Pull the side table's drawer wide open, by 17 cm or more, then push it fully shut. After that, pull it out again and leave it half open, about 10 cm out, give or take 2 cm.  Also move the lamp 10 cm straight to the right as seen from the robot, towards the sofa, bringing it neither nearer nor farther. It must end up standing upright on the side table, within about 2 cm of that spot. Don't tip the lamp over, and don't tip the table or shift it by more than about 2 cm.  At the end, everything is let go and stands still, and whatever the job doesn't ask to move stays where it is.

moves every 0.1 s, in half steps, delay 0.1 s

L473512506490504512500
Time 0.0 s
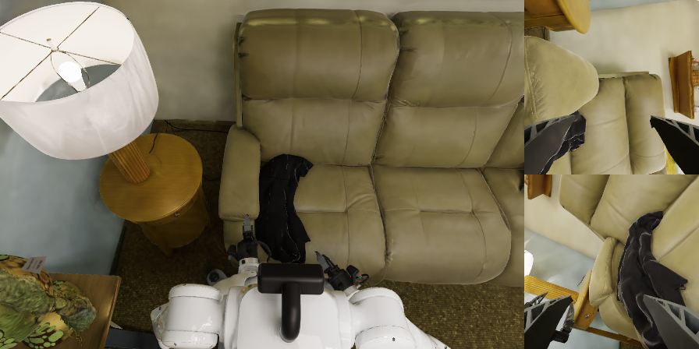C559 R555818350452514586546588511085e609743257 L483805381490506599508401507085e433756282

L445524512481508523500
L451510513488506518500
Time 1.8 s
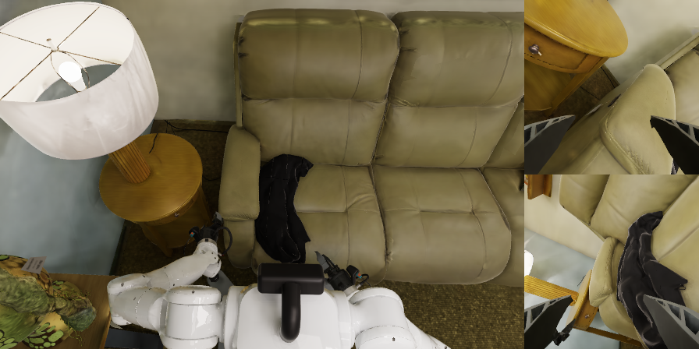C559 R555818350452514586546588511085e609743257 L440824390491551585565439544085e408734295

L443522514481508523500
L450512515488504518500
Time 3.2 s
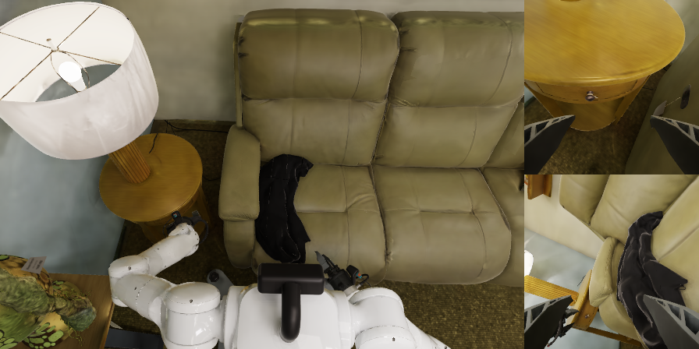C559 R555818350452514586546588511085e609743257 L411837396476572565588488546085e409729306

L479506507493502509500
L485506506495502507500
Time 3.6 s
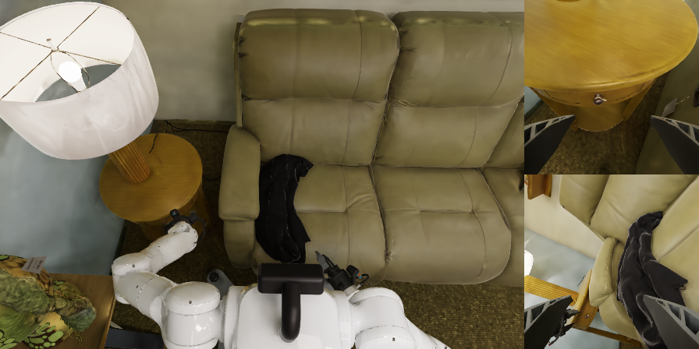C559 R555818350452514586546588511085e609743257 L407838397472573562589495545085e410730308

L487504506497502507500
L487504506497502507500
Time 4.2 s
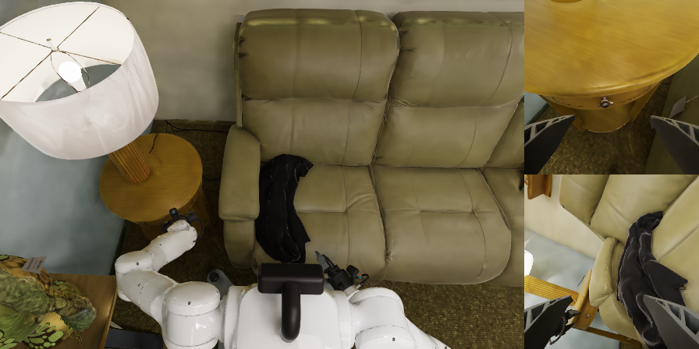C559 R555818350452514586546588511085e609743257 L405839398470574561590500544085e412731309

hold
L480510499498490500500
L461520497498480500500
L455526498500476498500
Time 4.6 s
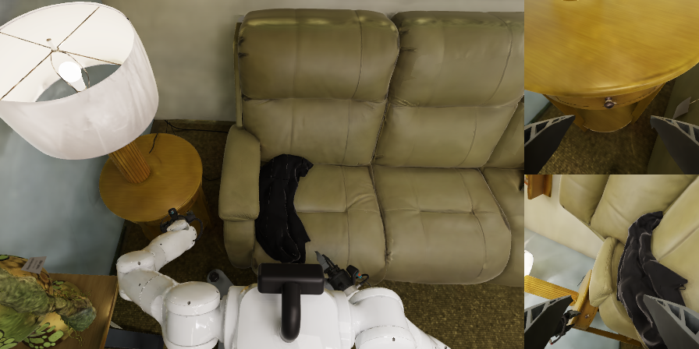C559 R555818350452514586546588511085e609743257 L400841398466574558586500550085e413732310

L459528496500476498500
L459528494498476498500
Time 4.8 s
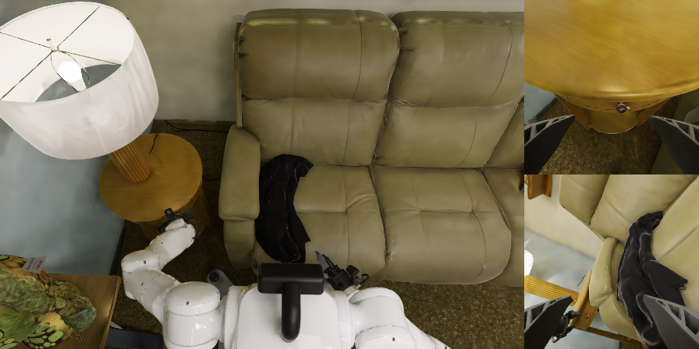C559 R555818350452514586546588511085e609743257 L395843398461574555582500558085e416734311

L463528495498478498500
L480518499500486500500
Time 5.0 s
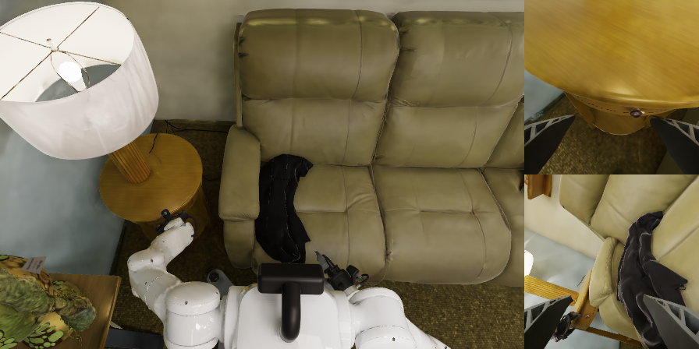C559 R555818350452514586546588511085e609743257 L391846397457575551577501564085e420737313

L491516509
L491516520
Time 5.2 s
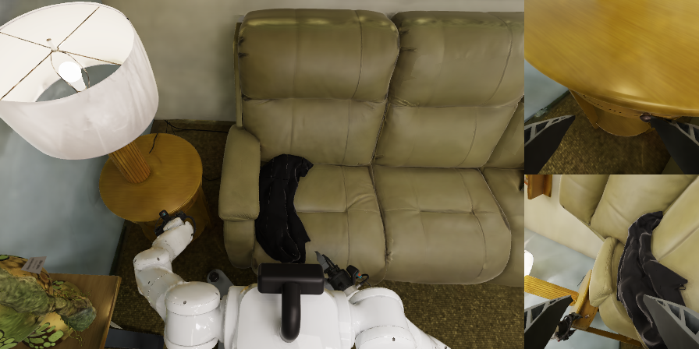C559 R555818350452514586546588511085e609743257 L390848397456575550576501565085e423738314

L492512515
L500508512
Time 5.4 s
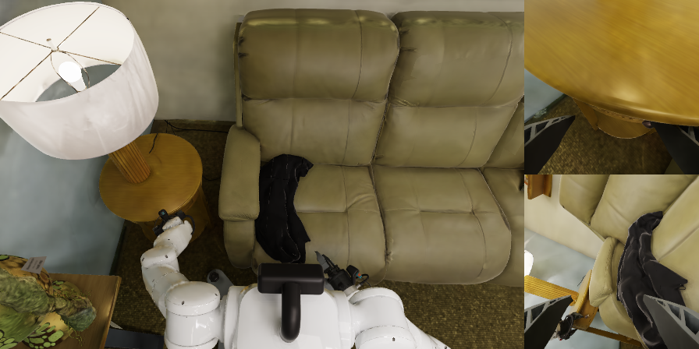C559 R555818350452514586546588511085e609743257 L388849399456575550576501565085e427740316

L497510510
L497510508
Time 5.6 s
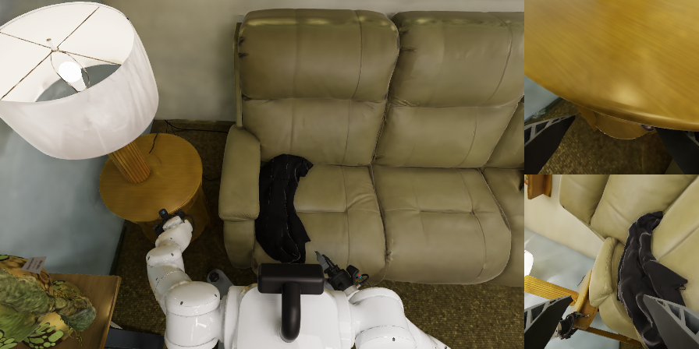C559 R555818350452514586546588511085e609743257 L388850400456575550576501565085e431741318

L503508506
L507506503
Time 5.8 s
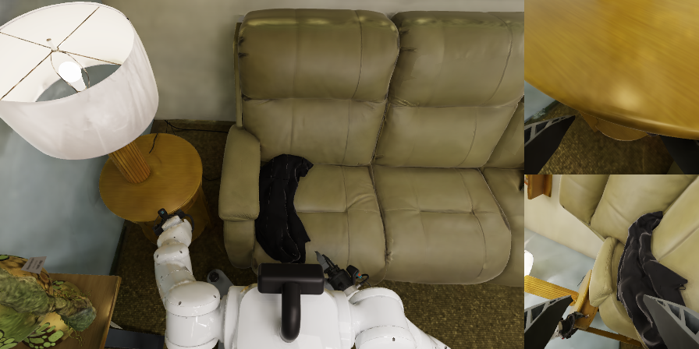C559 R555818350452514586546588511085e609743257 L387851400456575550576501565085e435742320

L506504499
L506504497
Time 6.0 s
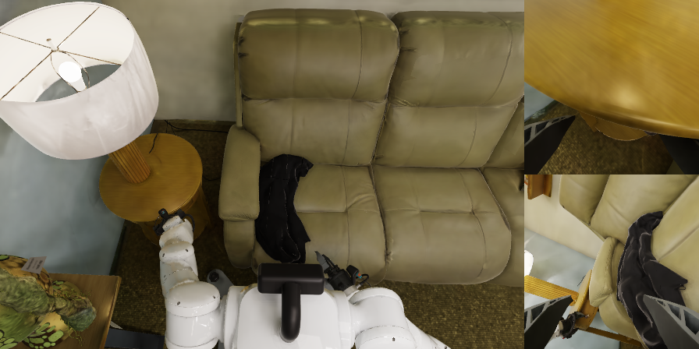C559 R555818350452514586546588511085e609743257 L388851400456575550576500566085e437743320

L501506496
L497506492
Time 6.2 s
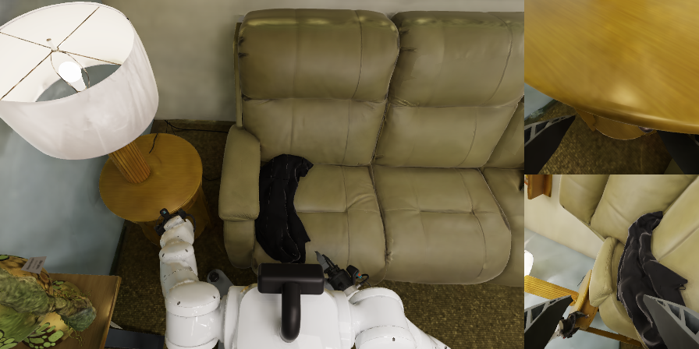C559 R555818350452514586546588511085e609743257 L388852400456575550576500565085e438743320

L505506493e495502495
L507506495e487500494
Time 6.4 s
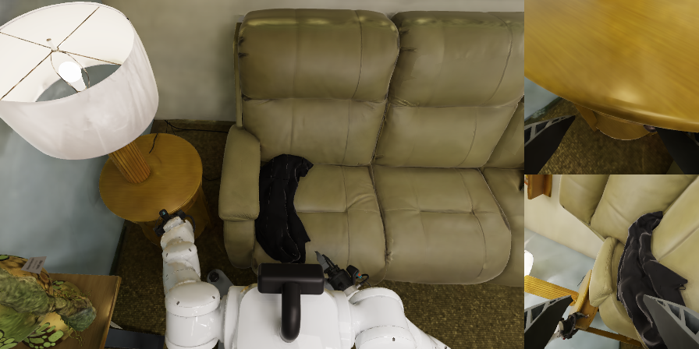C559 R555818350452514586546588511085e609743257 L389852400456575550575500566085e438743320

L503508492
L501508492
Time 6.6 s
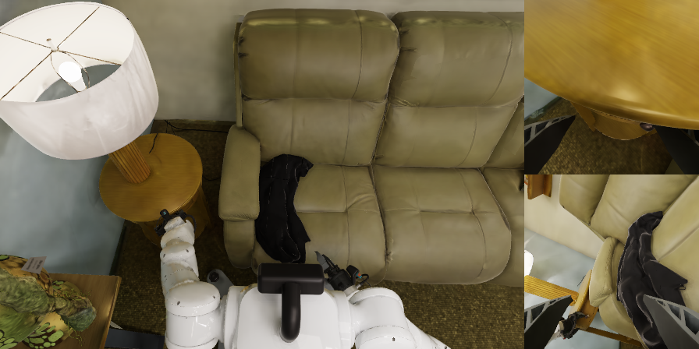C559 R555818350452514586546588511085e609743257 L389852400456574551576500565085e438744320

L501506492
L503506492e489500495
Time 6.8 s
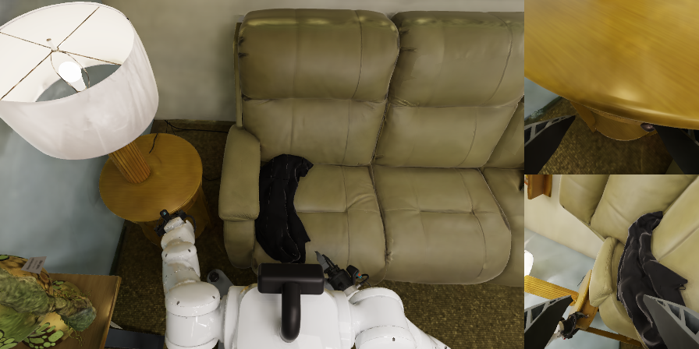C559 R555818350452514586546588511085e609743257 L389852400456574550575500566085e438744320

L501506494
L501506494
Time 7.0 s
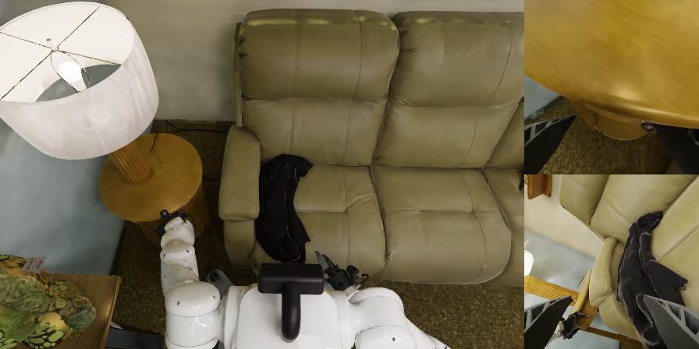C559 R555818350452514586546588511085e609743257 L389852400456574551576500565085e438744320

L503506493e493500497
L503506493
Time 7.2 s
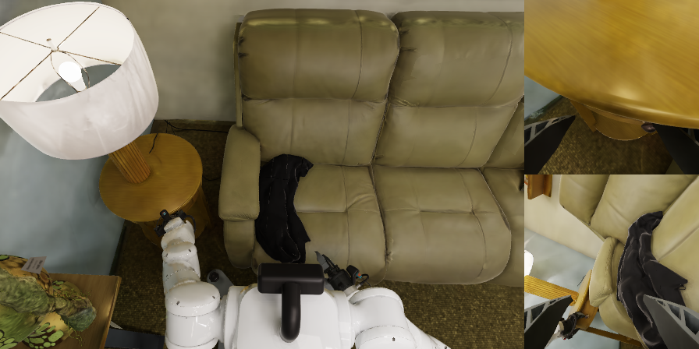C559 R555818350452514586546588511085e609743257 L389852400456574551575500566085e439744320

L503504493e489498495
L505506491e479498491
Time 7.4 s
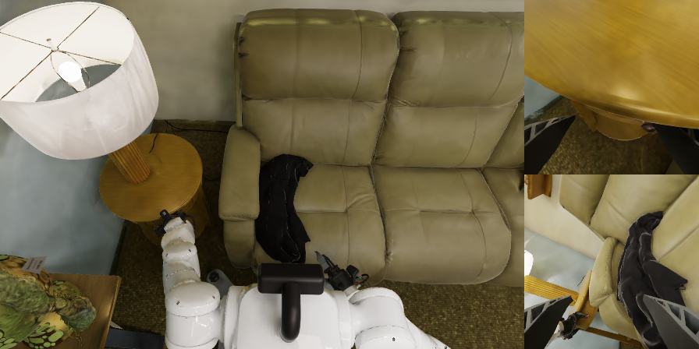C559 R555818350452514586546588511085e609743257 L389852400456574550575500566085e438744320

L507508489
L510510482
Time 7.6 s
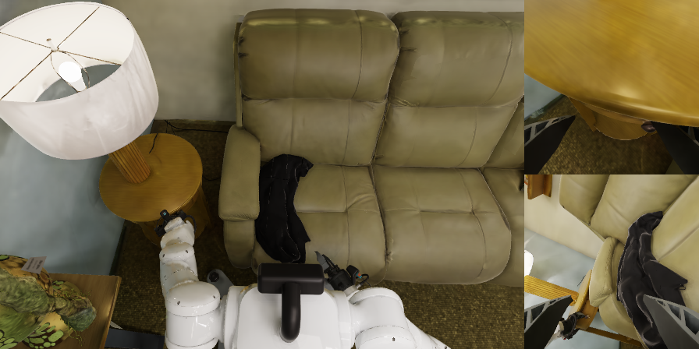C559 R555818350452514586546588511085e609743257 L389852399456574551575500566085e436743319

L515512478
L520512469
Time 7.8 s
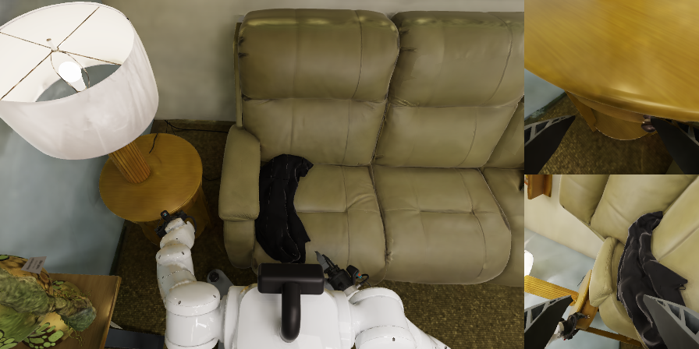C559 R555818350452514586546588511085e609743257 L390852398455574551575500566085e433743317

L525512462
L532512453
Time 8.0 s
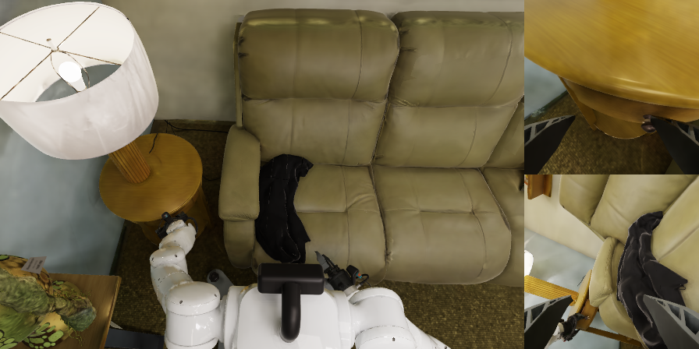C559 R555818350452514586546588511085e609743257 L392852396455573551575500566085e428742315

L537512446
L543512435
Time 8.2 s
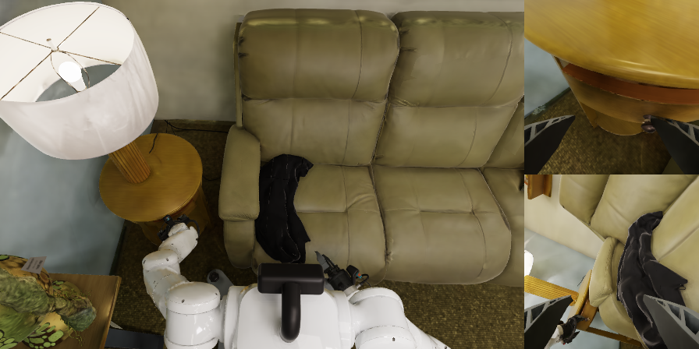C559 R555818350452514586546588511085e609743257 L394852392455573551575500567085e424741312

L548512428495504497500
L540512442495504497500
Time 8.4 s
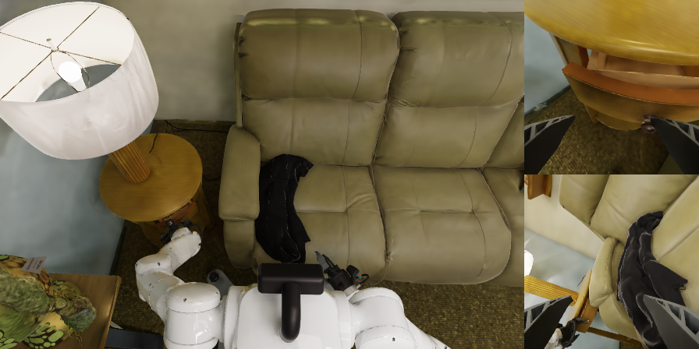C559 R555818350452514586546588511085e609743257 L398852387455573551575499566085e420740309

L540510440
L547510431
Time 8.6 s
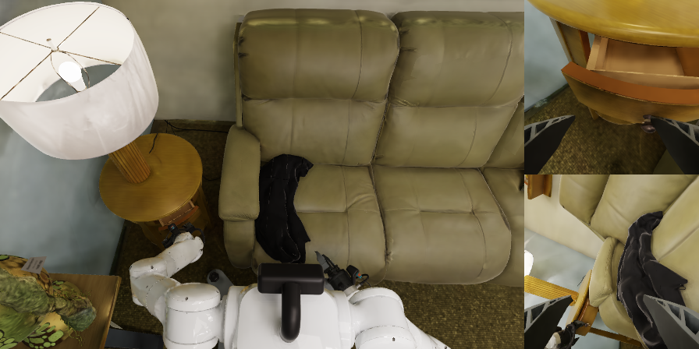C559 R555818350452514586546588511085e609743257 L401852383456573551575499566085e417739306

L540512442
L538512442
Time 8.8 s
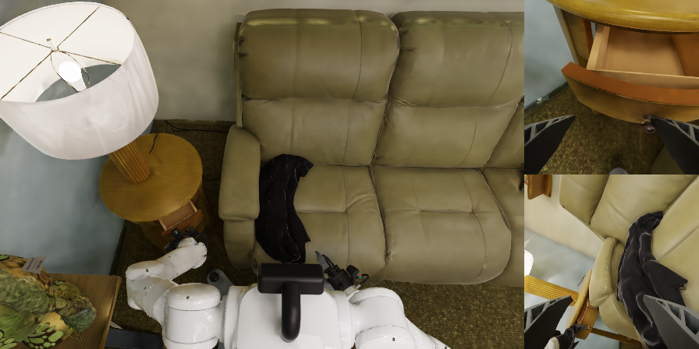C559 R555818350452514586546588511085e609743257 L405852378456573551575499566085e416739304

L542510437
L540512440
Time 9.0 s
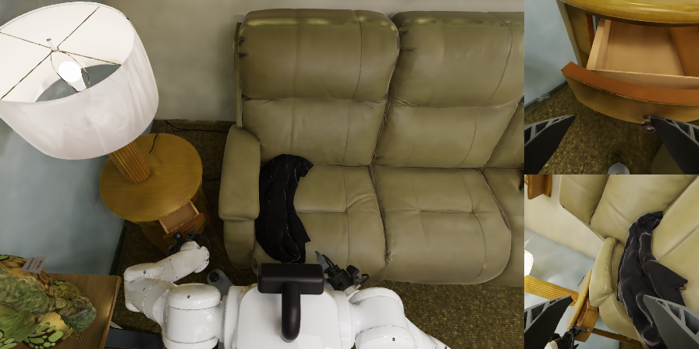C559 R555818350452514586546588511085e609743257 L408852373456573552575499566085e415738303

L526512458
L525510462
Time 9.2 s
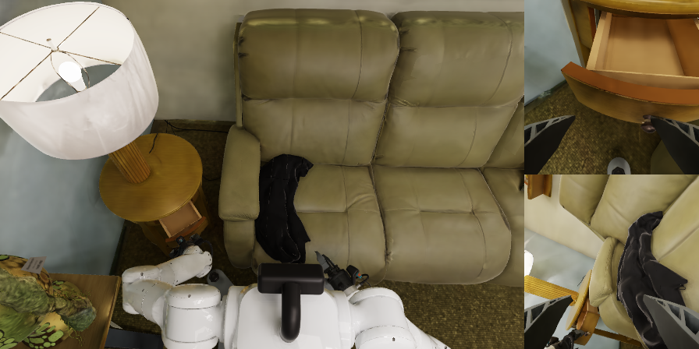C559 R555818350452514586546588511085e609743257 L410852371456573552575499566084e414738301

L527510460
L525510460
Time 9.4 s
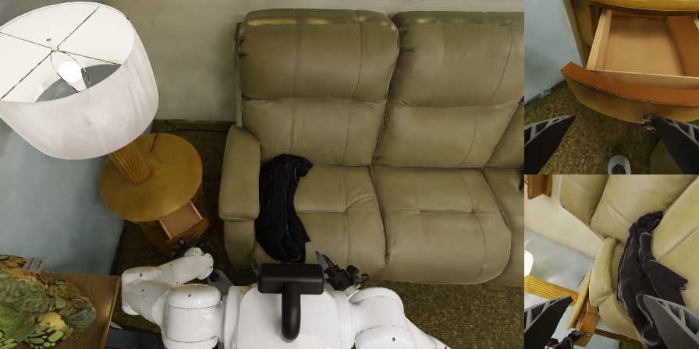C559 R555818350452514586546588511085e609743257 L412852369456573552575499566084e414738301

L523510464
L520510467
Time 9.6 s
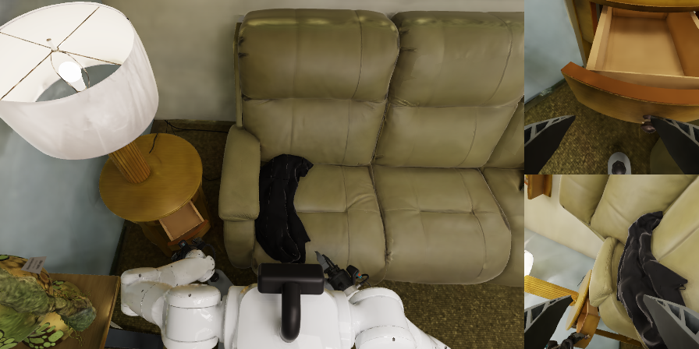C559 R555818350452514586546588511085e609743257 L413852367456573552575499566084e413738300

L518510469
L518510469
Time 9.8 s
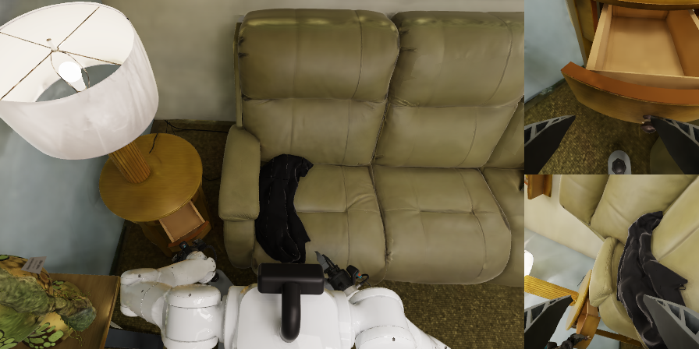C559 R555818350452514586546588511085e609743257 L414852366456573552575499566084e413738300

L518510469
L518510471
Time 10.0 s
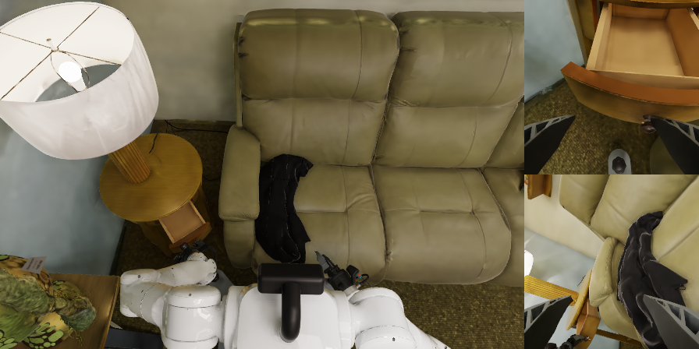C559 R555818350452514586546588511085e609743257 L415852364456573552575499566084e413738300

L515510476
L511510478
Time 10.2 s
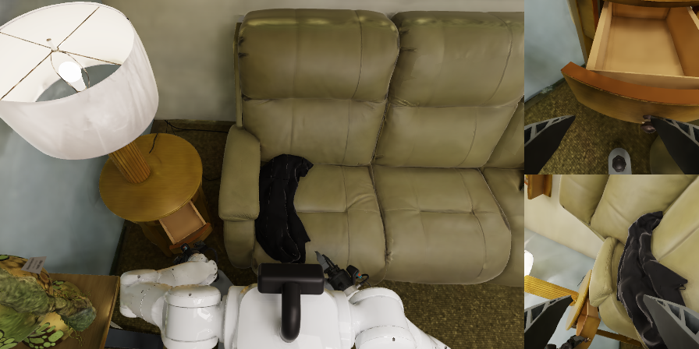C559 R555818350452514586546588511085e609743257 L415852364456573552575499566084e413738299

L511510480
L511510480
L509510480
L509510480
L509510480
L509510480
L508502485
L505492489
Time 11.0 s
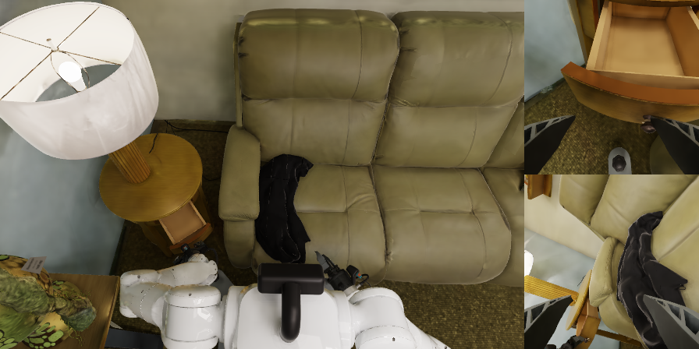C559 R555818350452514586546588511085e609743257 L416852363456574551575499566084e413738299

L496490499498500500500
L488488512
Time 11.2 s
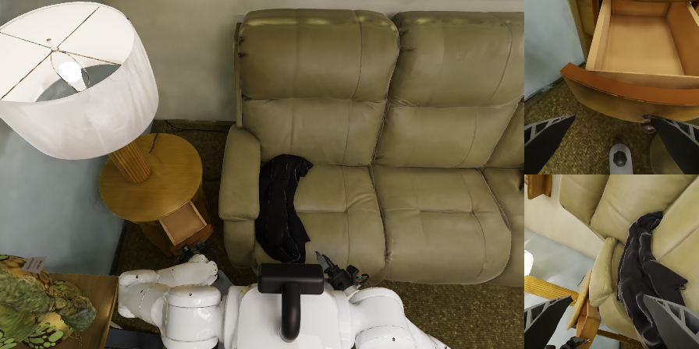C559 R555818350452514586546588511085e609743257 L416852362457575551576500565084e412737299

L478488527505498503500
L469490539505498503500
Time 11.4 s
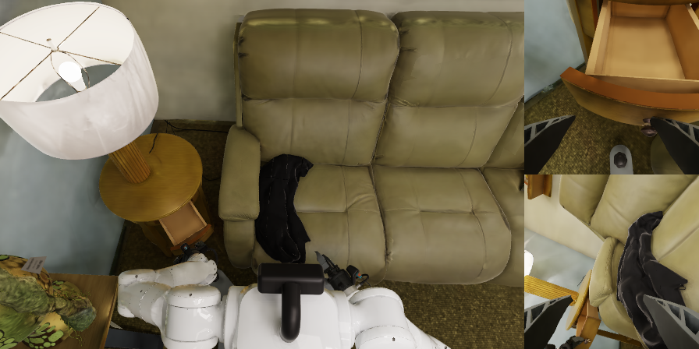C559 R555818350452514586546588511085e609743257 L415851364456574551576500565084e412737300

L459492552505498505500
L454492563507498505500
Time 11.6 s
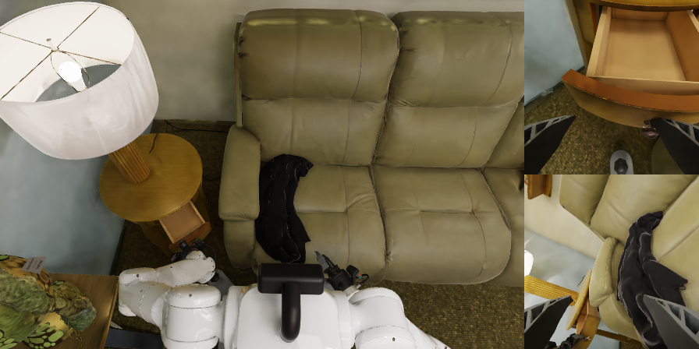C559 R555818350452514586546588511085e609743257 L411851369455573552576501565084e413737301

L463492552507498503500
L463492552507498503500
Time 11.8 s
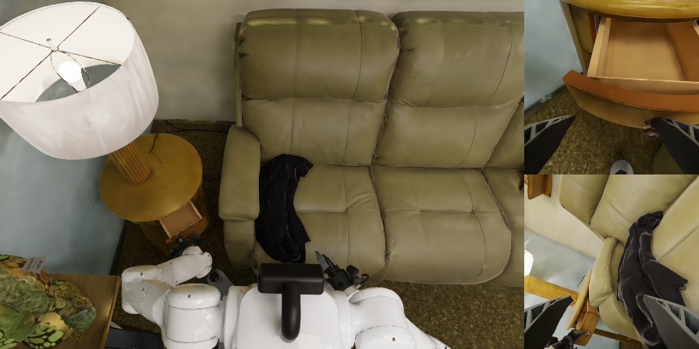C559 R555818350452514586546588511085e609743257 L407851374454571553576501565084e414738303

L460494558
L463492552
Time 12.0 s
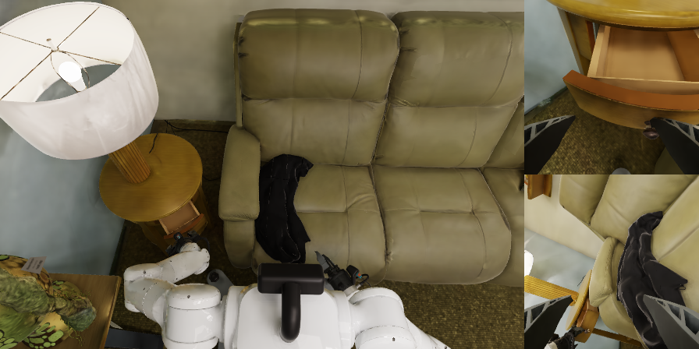C559 R555818350452514586546588511085e609743257 L404851379454571554576501565084e416739304

L463490554507498503500
L460494558507498503500
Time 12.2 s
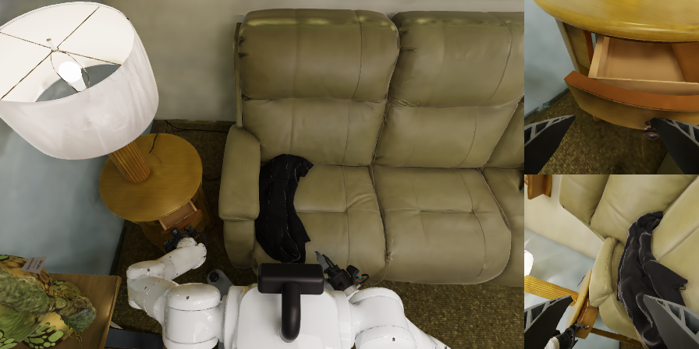C559 R555818350452514586546588511085e609743257 L400851383453570555576501565084e418740306

L467494551505498503500
L469492549
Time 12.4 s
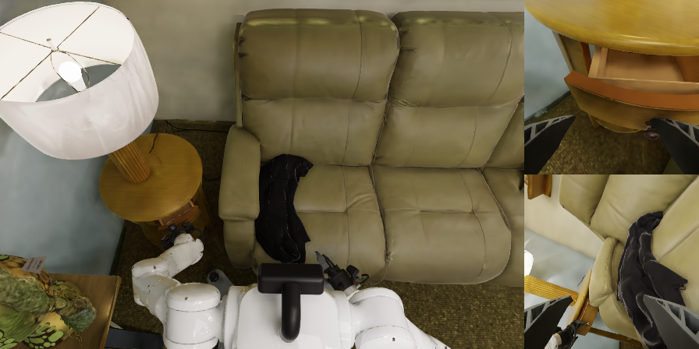C559 R555818350452514586546588511085e609743257 L396851388452568555576501565084e421741309

L470494547
L475492540
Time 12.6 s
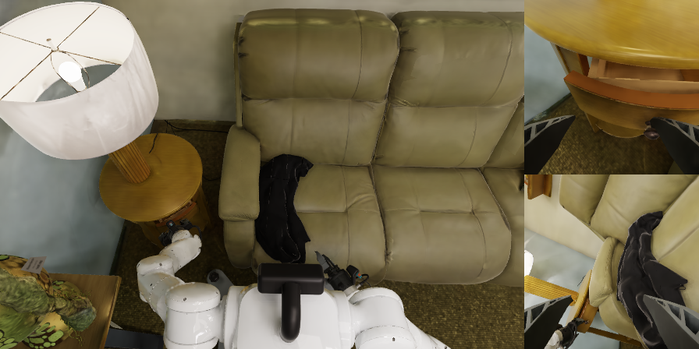C559 R555818350452514586546588511085e609743257 L393851393452568555576501564084e424742311

L480492533
L484494529
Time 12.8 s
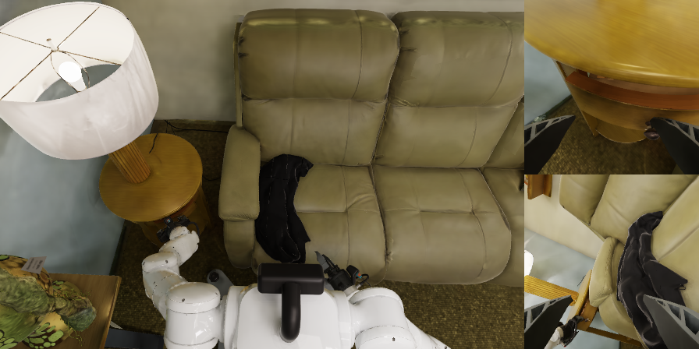C559 R555818350452514586546588511085e609743257 L391851395452568555576501565084e427742313

L484494527
L487494524
